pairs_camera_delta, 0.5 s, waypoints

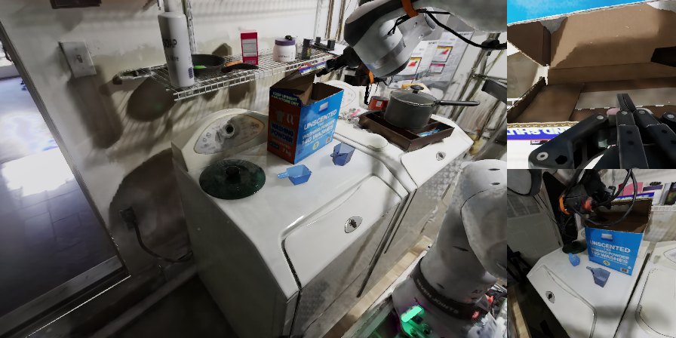R 259 -351 876, -43 1 90, -86 30 -42, 0. Camera 566, 1 -81 -58

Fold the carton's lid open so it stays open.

position x=-50 y=-89 z=+6 rotation rx=-2.9 ry=+1.1 rz=-1.1 grip=+1
